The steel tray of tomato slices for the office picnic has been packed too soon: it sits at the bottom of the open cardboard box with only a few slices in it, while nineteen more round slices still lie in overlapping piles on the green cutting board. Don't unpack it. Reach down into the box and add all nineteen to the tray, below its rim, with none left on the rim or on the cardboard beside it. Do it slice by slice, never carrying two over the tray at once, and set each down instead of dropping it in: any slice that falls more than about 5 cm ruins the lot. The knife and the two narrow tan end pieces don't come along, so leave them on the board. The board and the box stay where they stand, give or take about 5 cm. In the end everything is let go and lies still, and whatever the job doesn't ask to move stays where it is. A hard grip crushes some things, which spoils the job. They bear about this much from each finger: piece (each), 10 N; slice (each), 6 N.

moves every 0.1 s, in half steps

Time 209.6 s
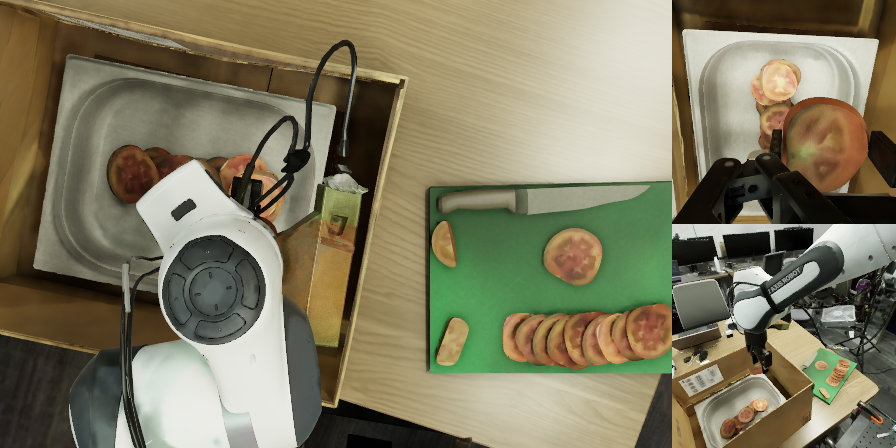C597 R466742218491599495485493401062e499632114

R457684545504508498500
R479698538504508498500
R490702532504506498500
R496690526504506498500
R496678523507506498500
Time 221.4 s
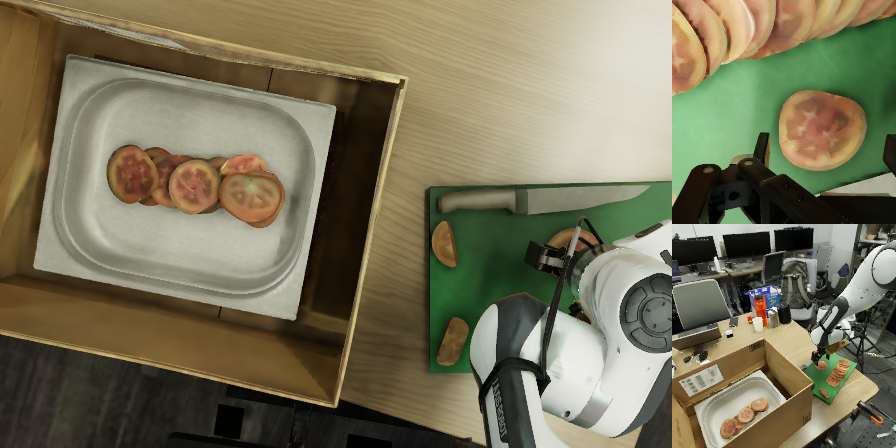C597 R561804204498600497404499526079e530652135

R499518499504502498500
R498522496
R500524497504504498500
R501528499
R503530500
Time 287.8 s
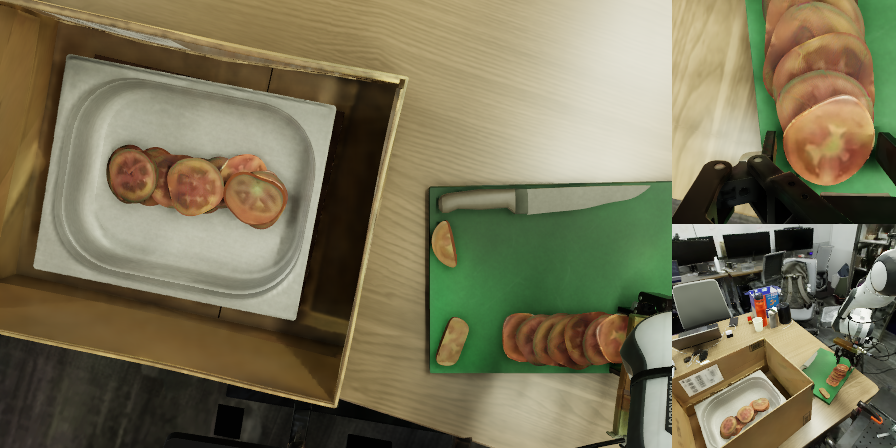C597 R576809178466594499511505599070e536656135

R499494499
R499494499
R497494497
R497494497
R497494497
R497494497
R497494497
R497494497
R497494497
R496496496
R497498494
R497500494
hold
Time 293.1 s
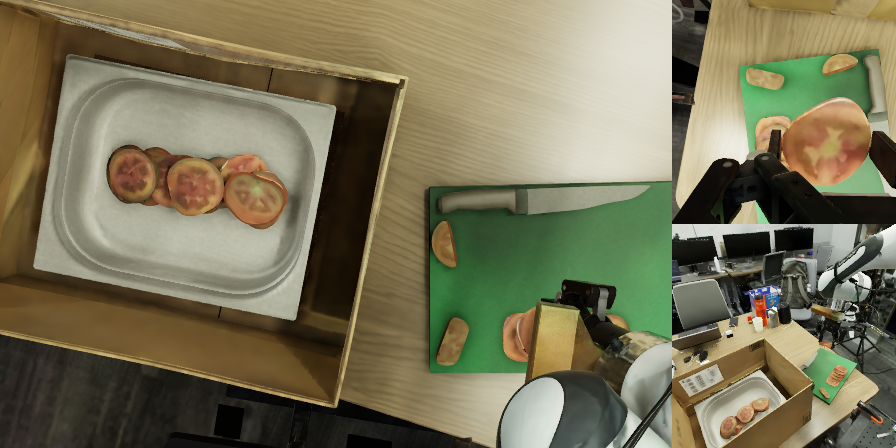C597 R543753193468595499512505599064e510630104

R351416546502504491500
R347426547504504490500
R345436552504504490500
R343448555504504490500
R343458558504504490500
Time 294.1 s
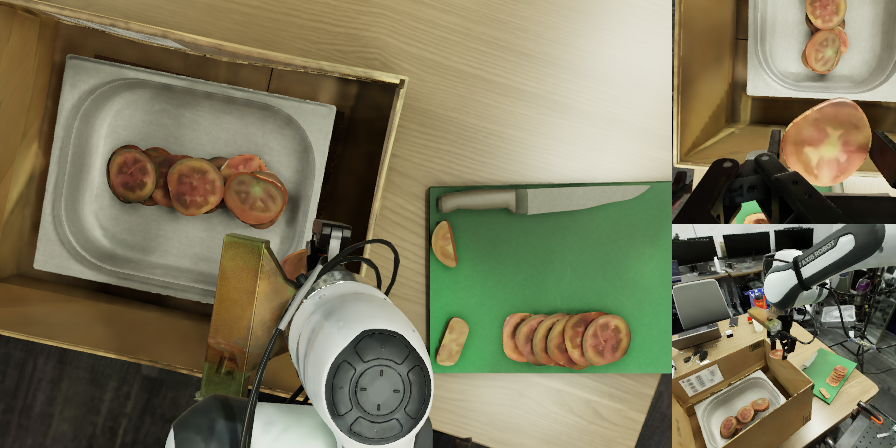C597 R481735212480598502516501599064e498628099

R371620583505504494500
R395652575504502496500
R411672568
R434684559504502498500
R446690554
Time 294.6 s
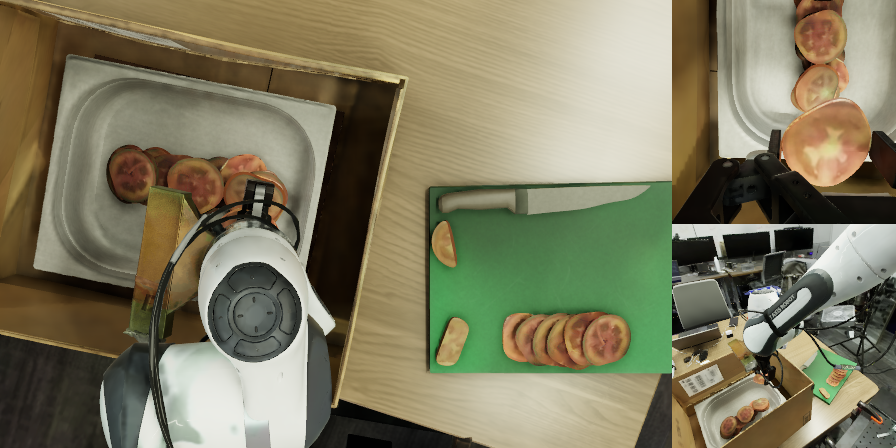C597 R465758218484599503517500599064e495633116

R458686546
R467680540504502501500
R473658535
R479642532
R483610531
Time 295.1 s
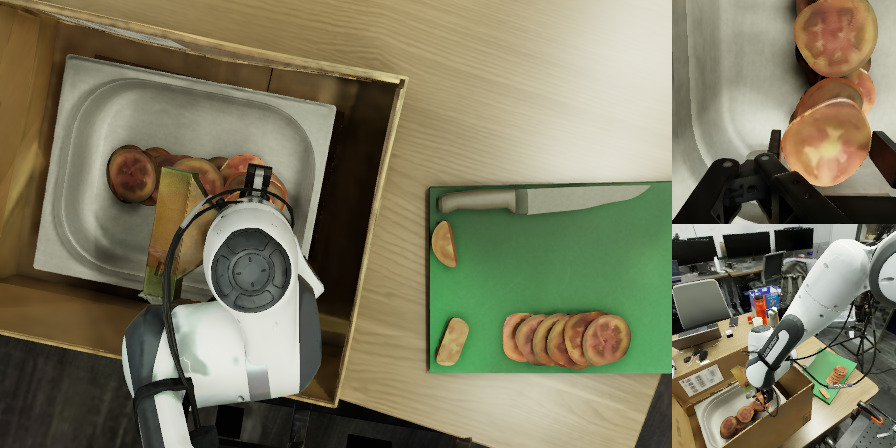C597 R461790221485599503518500598064e493646137

R487586529
R489562527
R490544526
R491530525
R491520522
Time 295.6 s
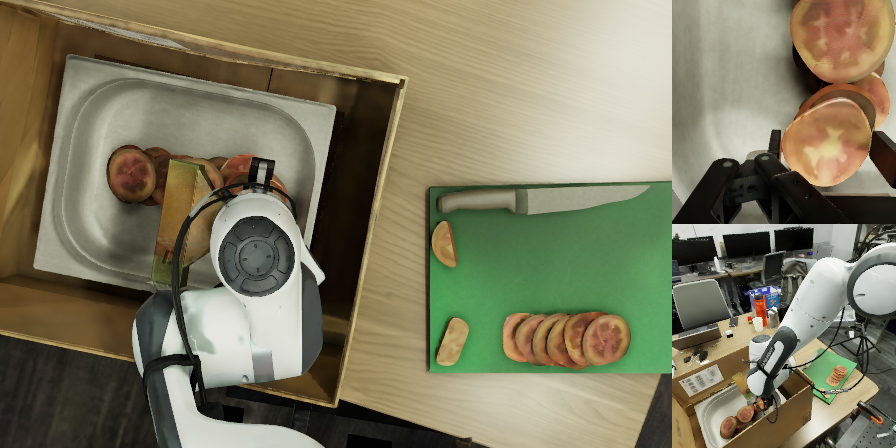C597 R460799222484599502518500598064e492651143

R493516520
R492514517
R492514517
R494514516
R494514513
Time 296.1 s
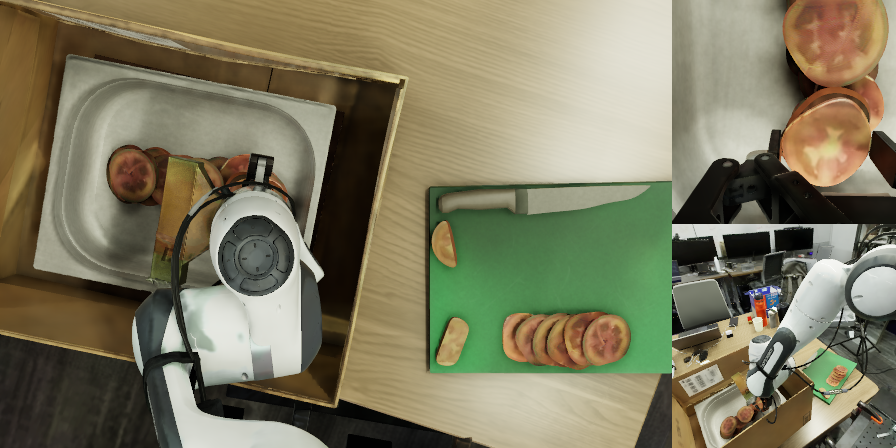C597 R460799223484599504518499598064e492652144

R495512509
R497506506
hold
hold
R501496499
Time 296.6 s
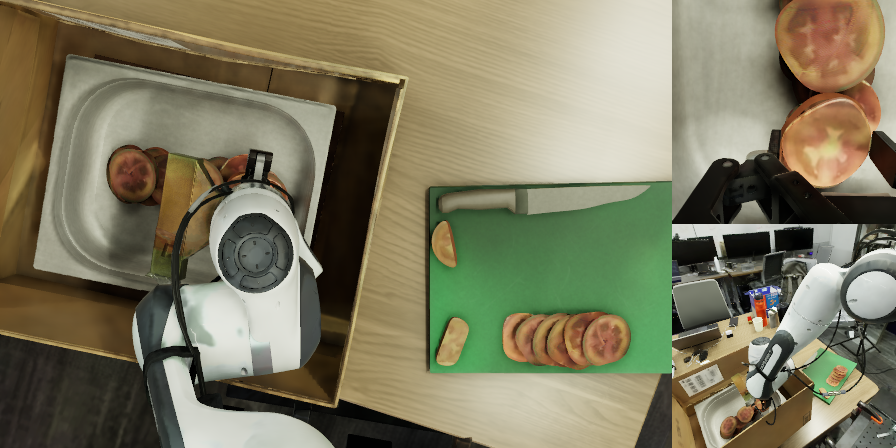C597 R459801224484599505518498598064e492654145

R501496499
R501496496
R501496496
R501496496
R501498496
R501498496
R501498496
R501498496
R501498496
R501498496
R501498496
R501498496
R501498496
R500496497499500499506
R501494499500500500506
R501494499500500500506
R500496497
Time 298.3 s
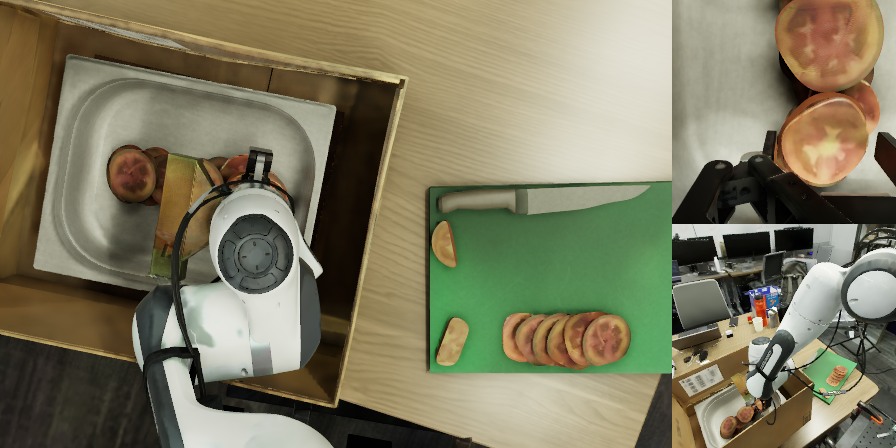C597 R459800224484599505518498598070e492653145

hold
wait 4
R500478500
R500454500
R501414499
R503382494
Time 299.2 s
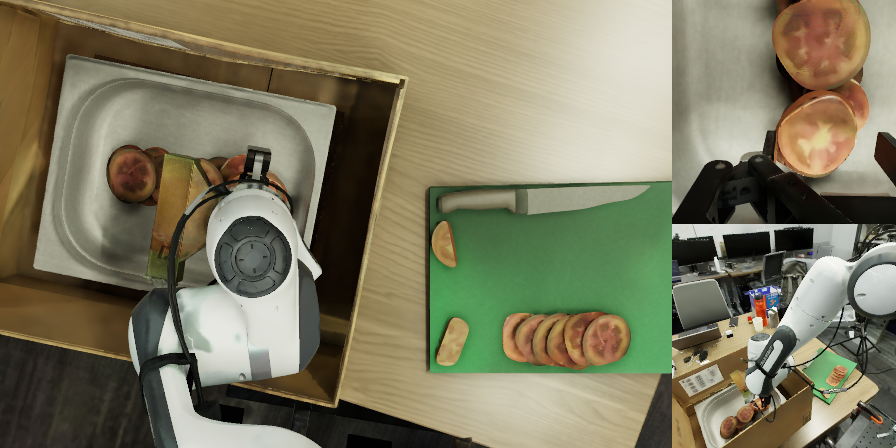C597 R459796225484599506518497598070e492651143

R507346490
R512326484
R524314476
R534314471
R552322463
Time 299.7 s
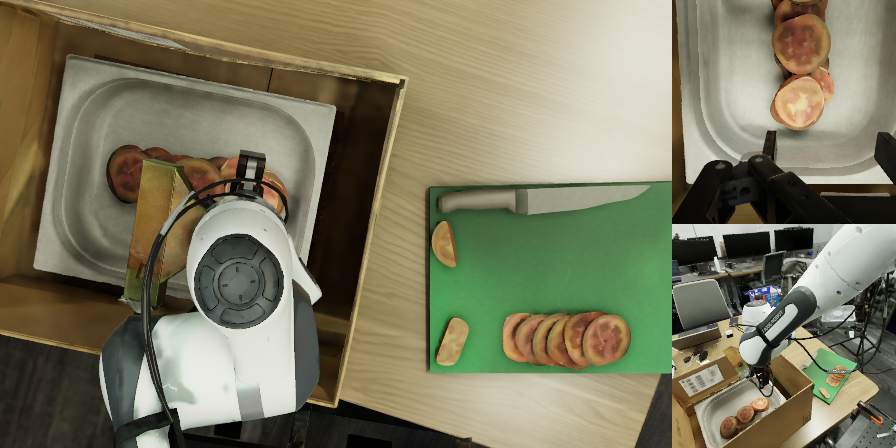C597 R463763225485599506519497598070e494636123

R564332458
R589354449
R609372442
R634410435
R649440430
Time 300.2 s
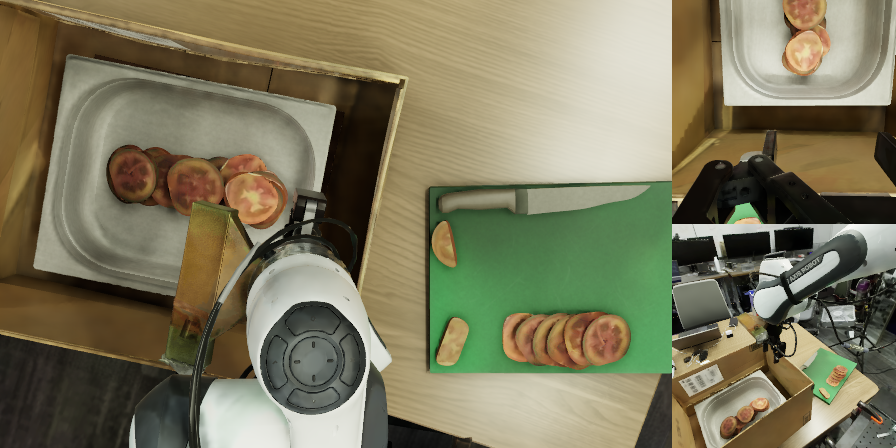C597 R479738217486599506520497598070e497628103

R658476427
R658502427499496504500
R656524428499496504500
R654538431499494504500
R650552436502494504500
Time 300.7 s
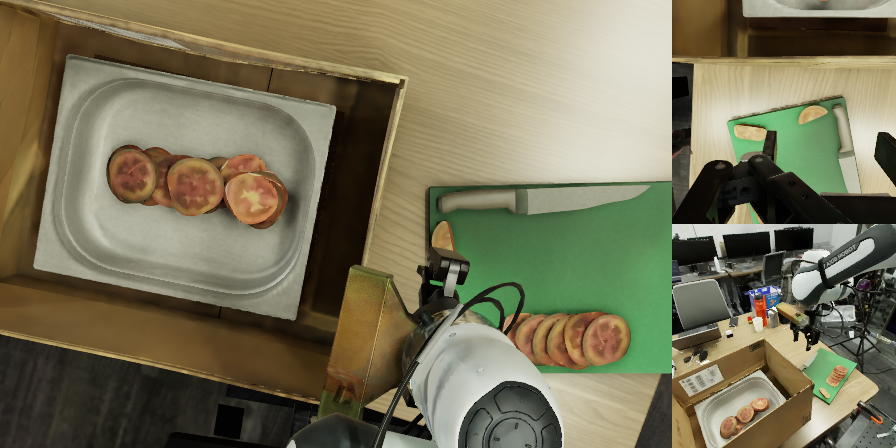C597 R513738202485599504521499598070e501626092

R648562440503494503500
R647574447504494501500
R646582451506494500500
R645598459506486503500
R644610463507478504500
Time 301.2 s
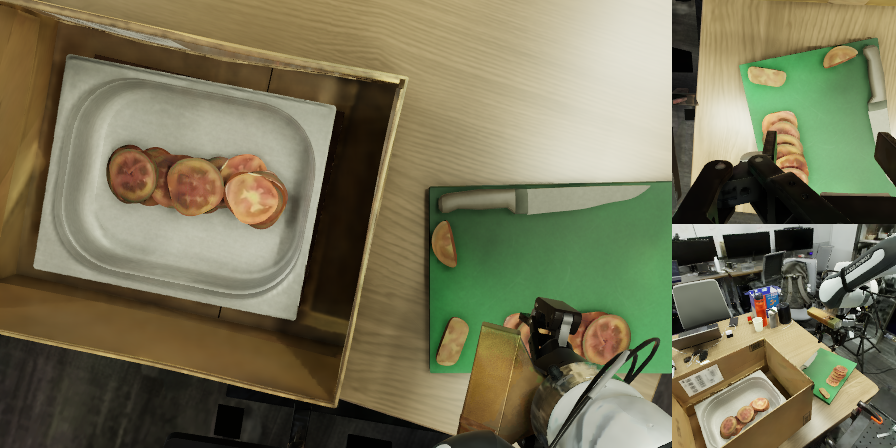C597 R537749189483598504519500598070e505627091

R640624470507466507500
R637636473508456510500
R632648479509450511500
R630656488511448512500
R617658495510454509500
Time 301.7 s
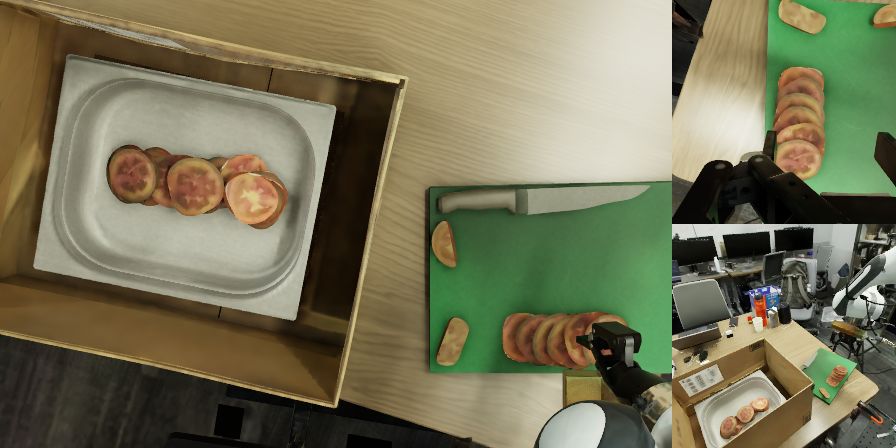C597 R559773178473596503494495600070e516632109

R606660502507460507500
R584648508506470503500
R566636516506478503500
R546612523506486500500
R537590525506490500500
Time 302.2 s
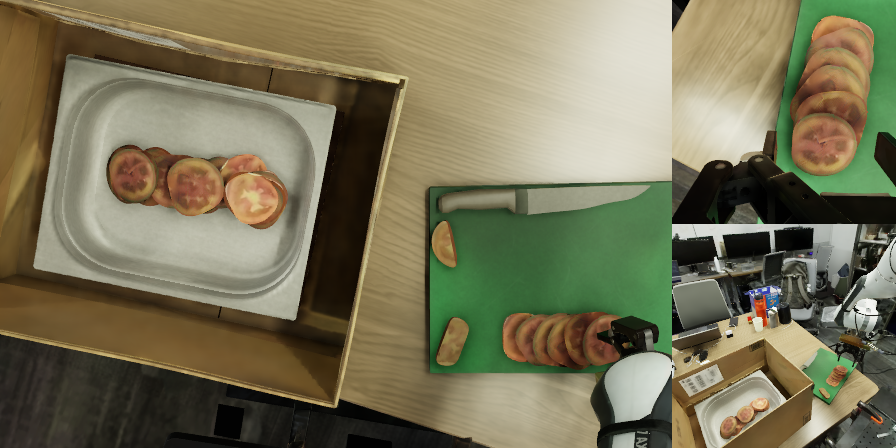C597 R569794175469595500480494598070e527643125

R528562525506494500500
R524540524507494498500
R522526523506496497500
R521518522506496497500
R519518520506496497500
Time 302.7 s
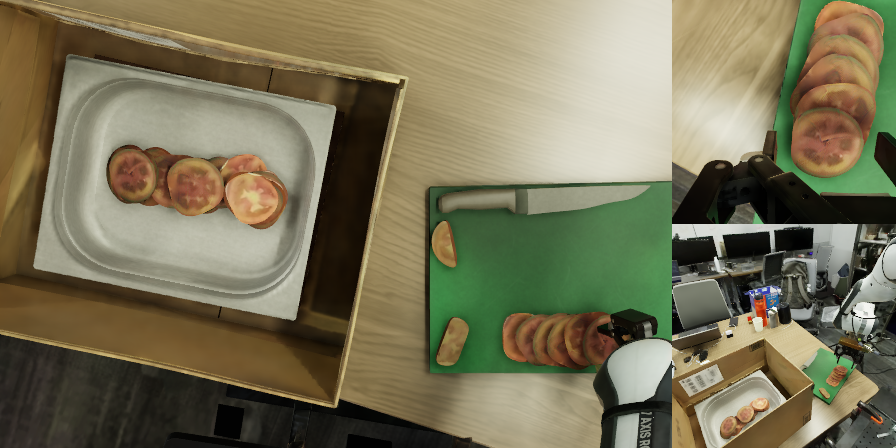C597 R570798176469595500479493597070e529647129

R519518517506496497500
R516518515
R512516508
R507512504
R503506503
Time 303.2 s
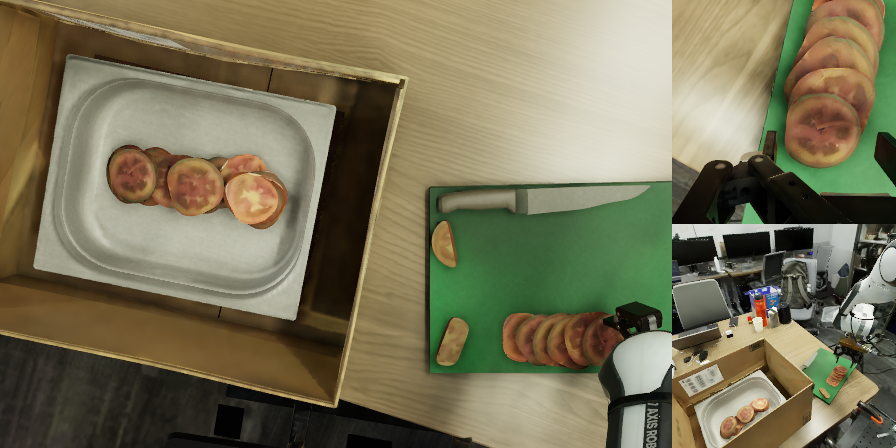C597 R573801177470595501477491597070e531649130

hold
R497496500
R497494500
R497494497
R497494497
R497494497
R497494497
R497494497
R497494497
R497494497
R497494497
R497496497
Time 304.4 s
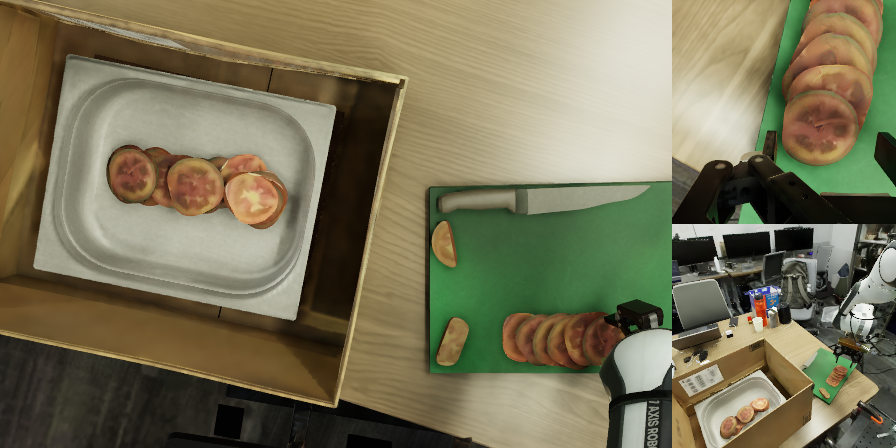C597 R573801178471596502477491597070e531649130

R496498496
R496500496
R497500497
hold
hold
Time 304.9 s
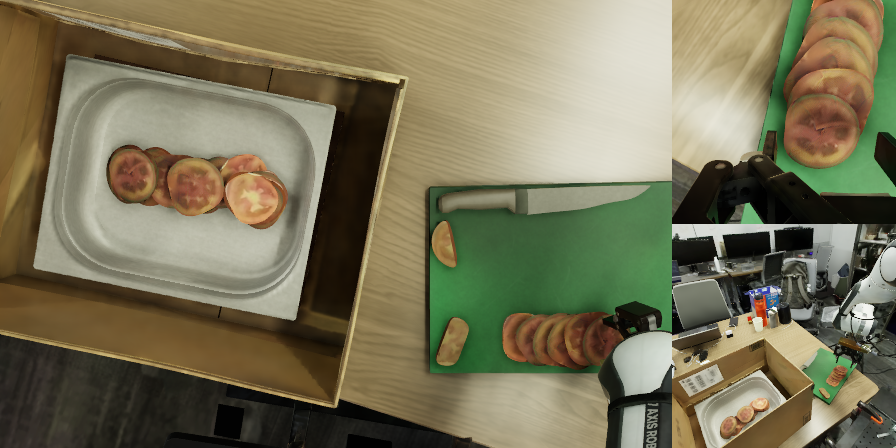C597 R573801178470595502477491597070e531648130

hold
R500506500499502501500
R499512501497504503500
R499518501496504504500
R499524501495506506500
R497528503495506506500
R499534504495506506500
R500536506495504506500
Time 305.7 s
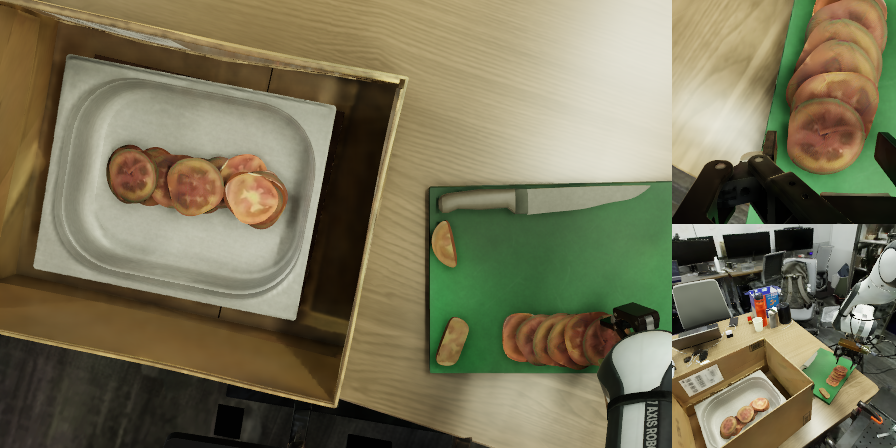C597 R572802177469595501479492597070e531649130

R502536510497504506500
R505536512497504506500
R506538514
R509538514
R509532514
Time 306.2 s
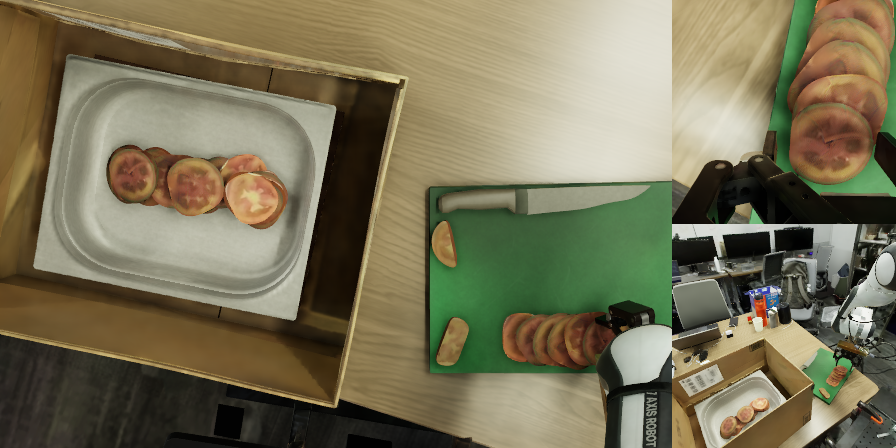C597 R571806177468595501480493598070e532651132

R509528514
R511522512
R511520512
R509518511
R509518511
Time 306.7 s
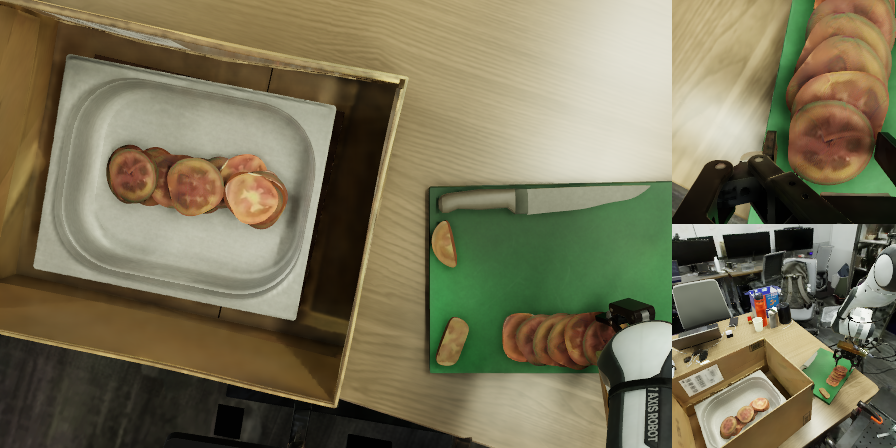C597 R571807177468595501480493598070e533653133

R508518510
R505514507
R502508504
hold
R497496500
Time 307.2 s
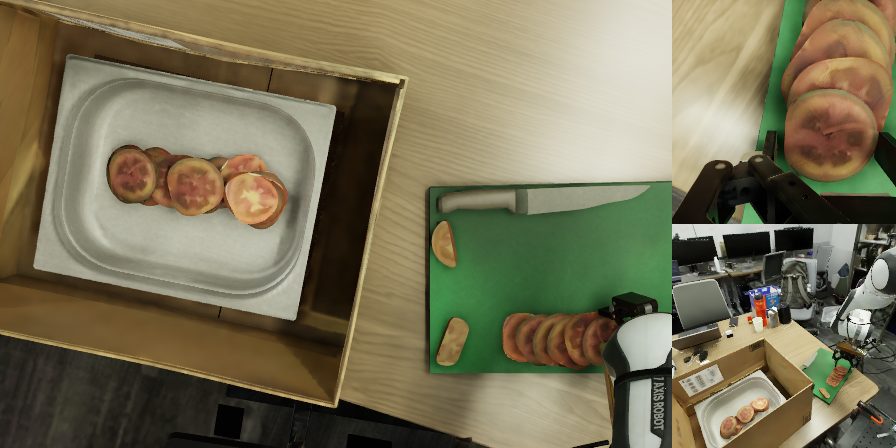C597 R573810178467595501481493598070e535655135

R496492499
R497492497
R497492497
R497492497
R497494497
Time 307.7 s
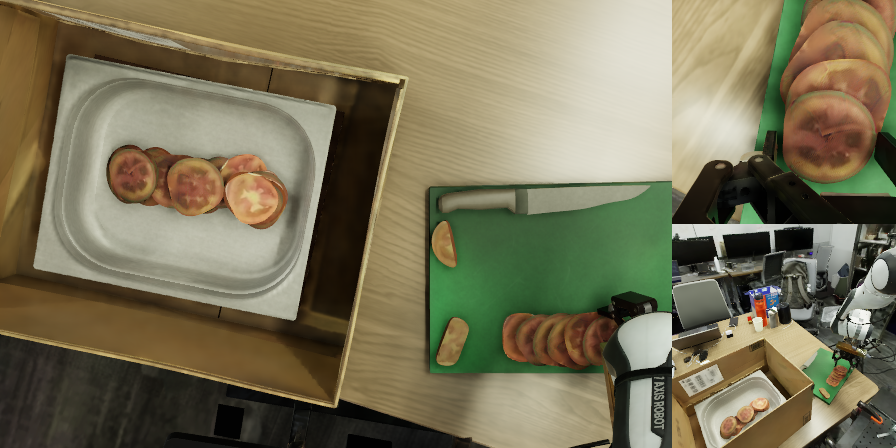C597 R572810179467594500481493598070e535655135

R498494496
R500494497
R500494497
R498494496
R498496496
R498498496
R497500494
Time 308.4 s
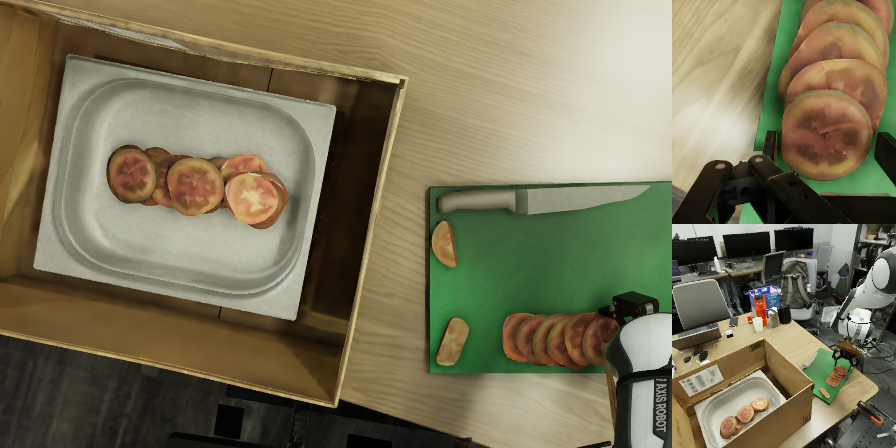C597 R572809179467594501481492598070e535655134

R497500494
R498500496
hold
hold
hold
R503502500500498497494
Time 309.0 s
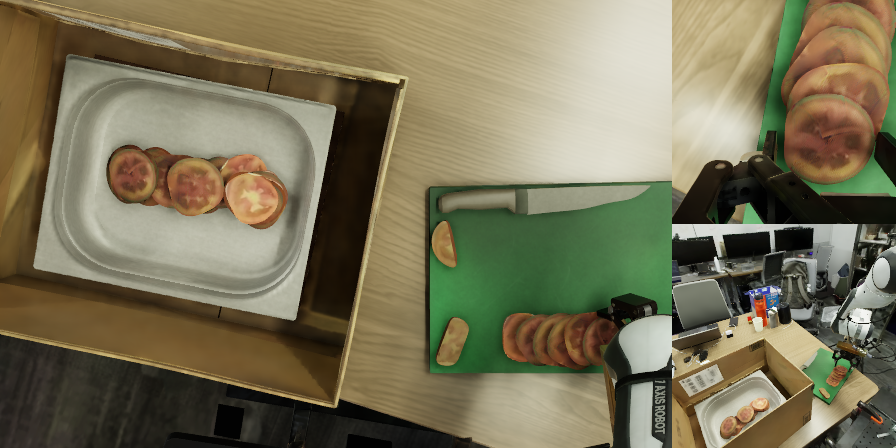C597 R572809178466594501481492598069e535654134

R503502500500498497494
R503500500500498497495
R503498500
R501482499
R503468497
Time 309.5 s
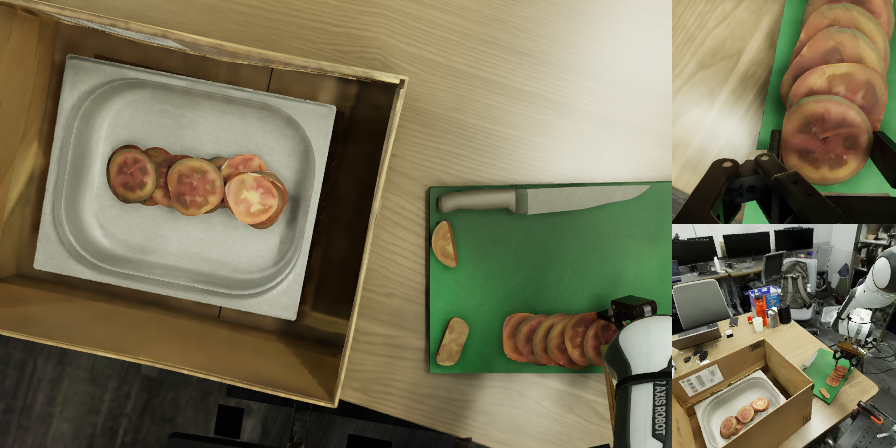C597 R572808178467594501481492598064e535654133

R501456496
R500448494
R495460493
R494474492
R494488492
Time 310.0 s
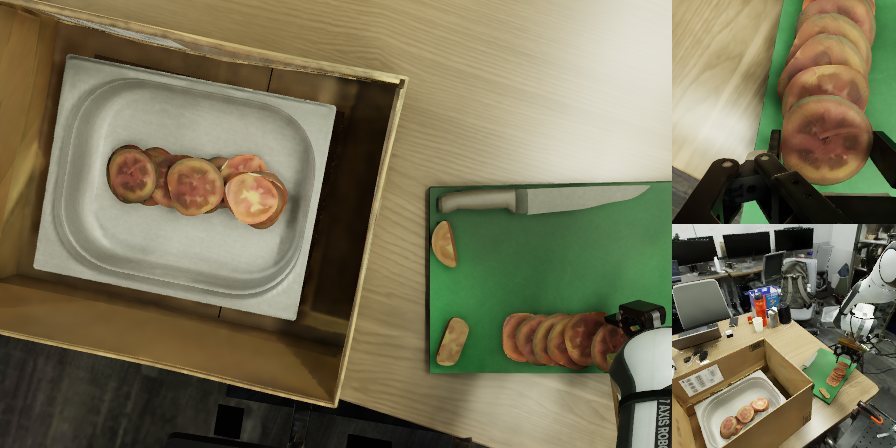C597 R573801178468595503481491598064e532650130

R494498492
R495500493
R496500496
hold
hold
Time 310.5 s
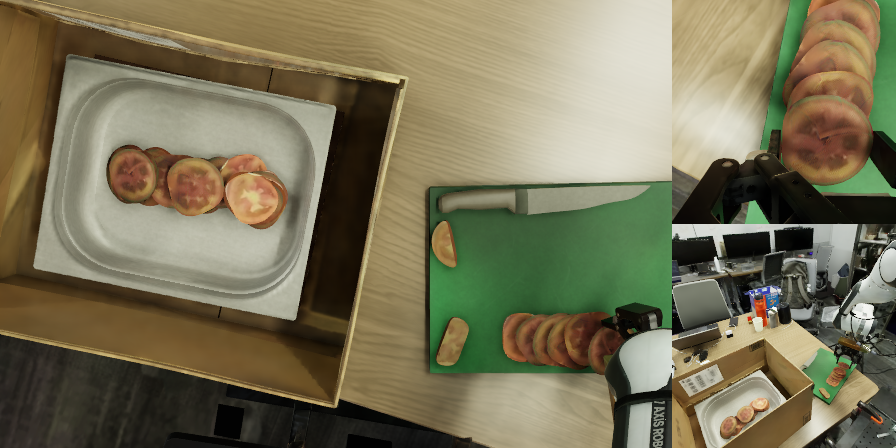C597 R572801177468595501480492598064e532649130

hold
hold
R504500501
R503500503
R503500503
R503500503
R503500503
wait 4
R499480501
R494460503
R482424508
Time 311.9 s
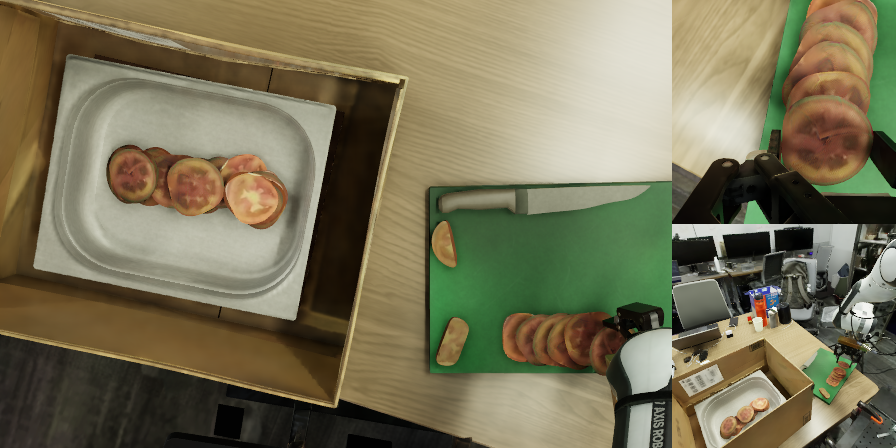C597 R572799178467594500480493598064e531648129

R467394513501502499500
R442366520500504497500
R416352521501504496500
R391350525500506494500
R377354526500506494500
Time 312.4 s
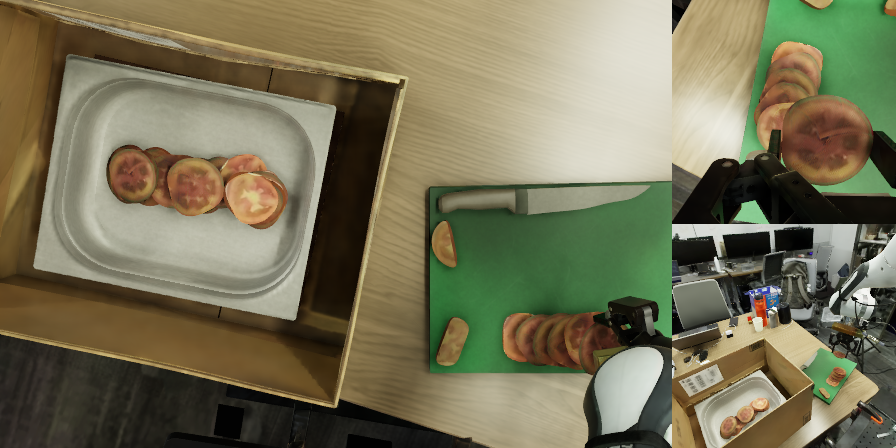C597 R563776184469595500481494598064e521637118

R367366528500506494500
R363376530501506493500
R359388531501506493500
R355396536501506493500
R350406537502508491500
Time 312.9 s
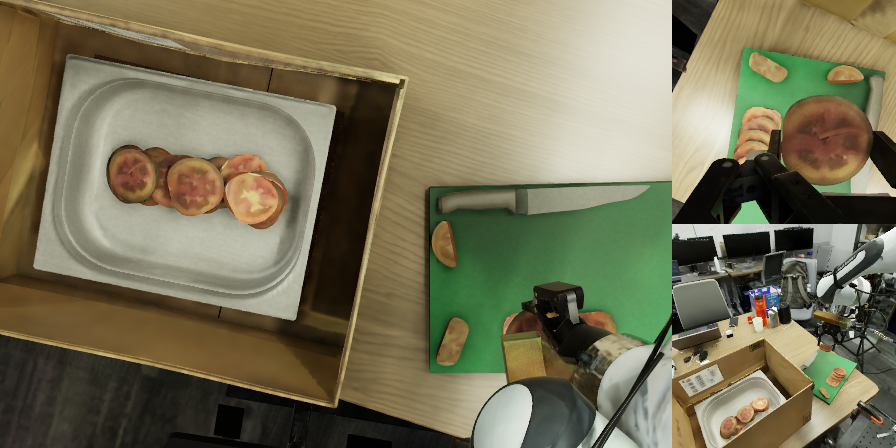C597 R541755192472596500484496599064e509629103

R349414542501508490500
R348424543501510490500
R347432545501510490500
R344442548499510489500
R343450552499510489500
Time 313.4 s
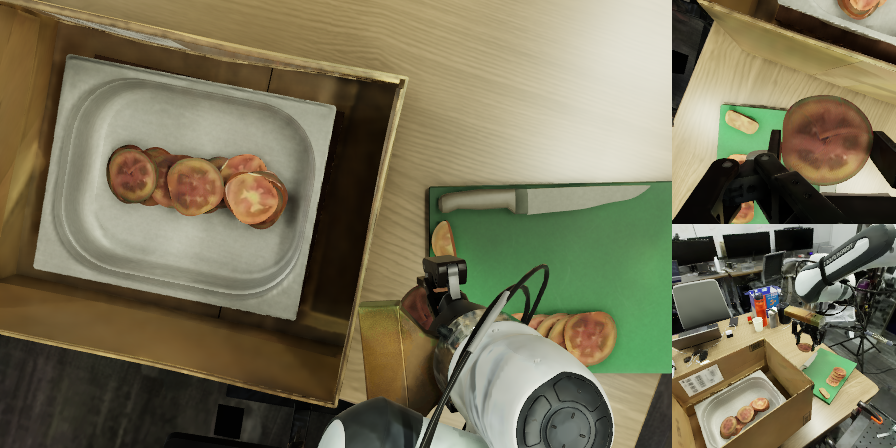C597 R510740202479598501490497599064e502627094

R342460559499510489500
R340468563500510492500
R341494566500510492500
R342522570500508492500
R349564574498508493500
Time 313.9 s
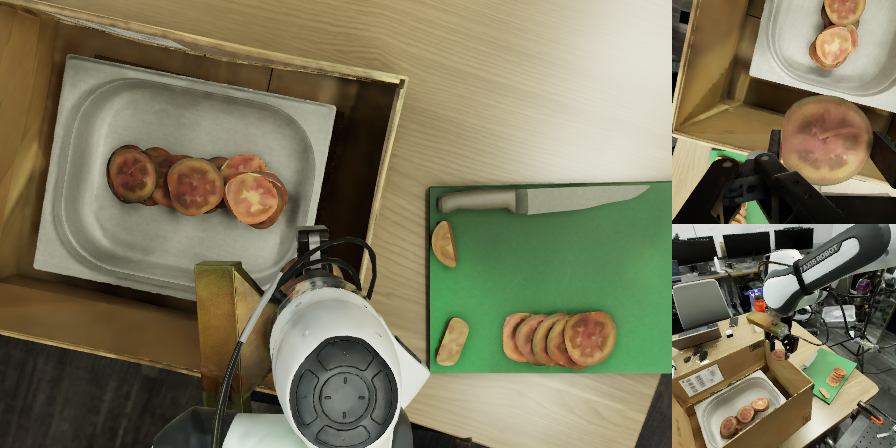C597 R484734209485599501496498600064e498627096

R355596580500508494500
R365626578500508494500
R372642576501508496500
R382654571503506497500
R387660568504506498500
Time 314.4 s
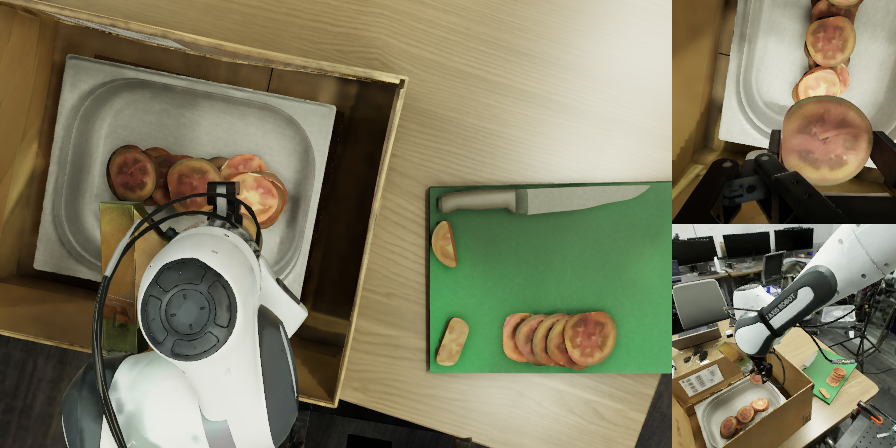C597 R460755219492600501501499600064e493634117

R397666560503506500500
R404670556
R418666550503504500500
R432660546
R445642540
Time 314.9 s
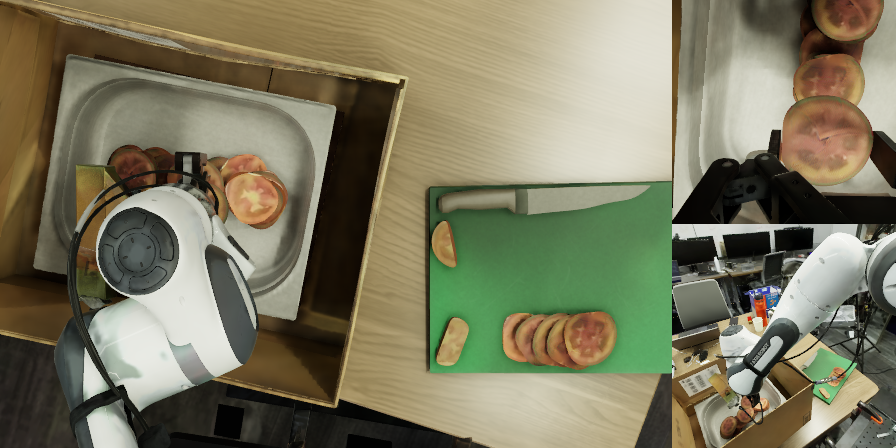C597 R447783224495600500503500600064e488646137

R455626535504504501500
R468598530506502503500
R473576527506502503500
R477552522504500504500
R478536518504500504500
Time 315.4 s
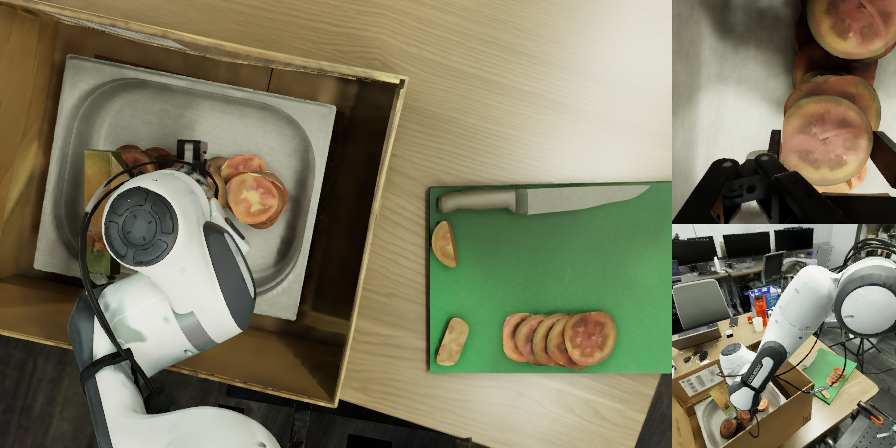C597 R444798226495600499504501600064e484656146

R480524517506500503500
R481518512507500504500
R482514511506500503500
R482514508504500504500
R482514508504500504500
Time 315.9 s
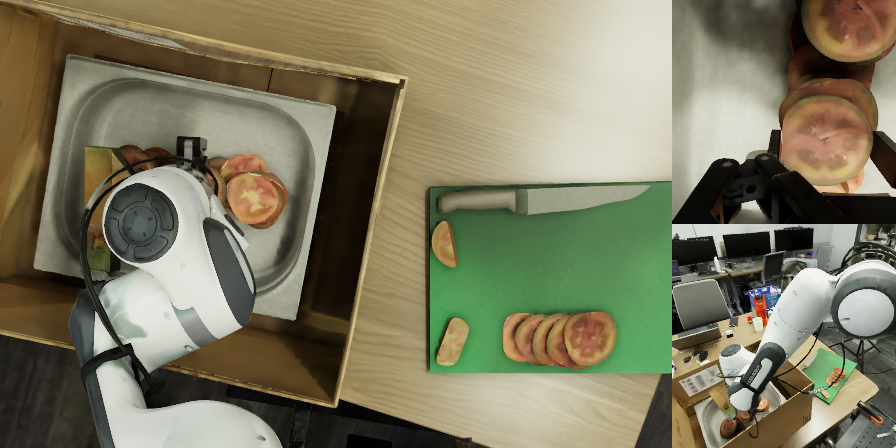C597 R444799227495600500504500600064e484657147

R482514508504500504500
R483514507
R488510505
R494506503
hold
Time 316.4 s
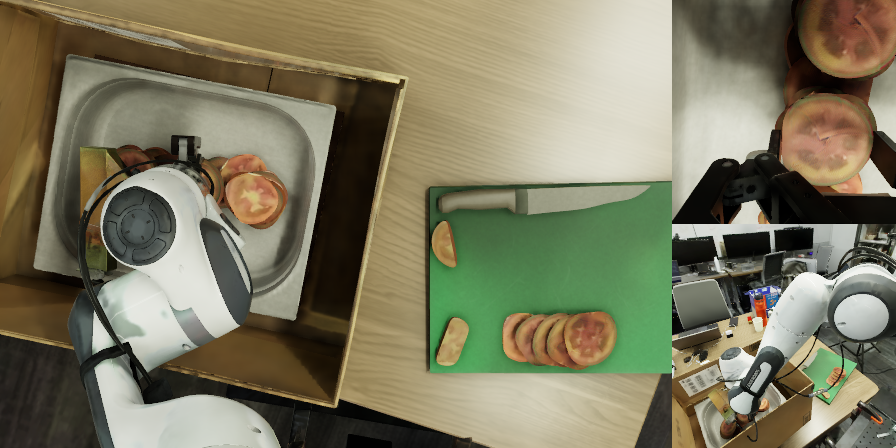C597 R442801228494600502504498600064e483659148

hold
R500496500
R500496497
R500498497
R500498497
R500498497
R500498497
R500498497
R500498497
